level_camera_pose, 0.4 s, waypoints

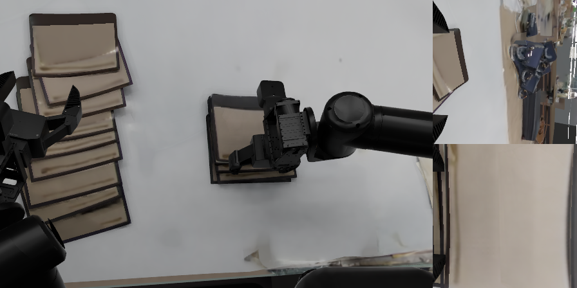R 254 854 211, 1 99 -11, 100 -1 7, 94. L -161 667 311, 18 29 94, 98 -3 -18, 94. Camera 863, 18 94 30, 98 -19 0
R563714303501599489600499507094 L460667328518529594598497482094

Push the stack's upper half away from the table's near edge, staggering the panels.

R563714309501599489600499506094
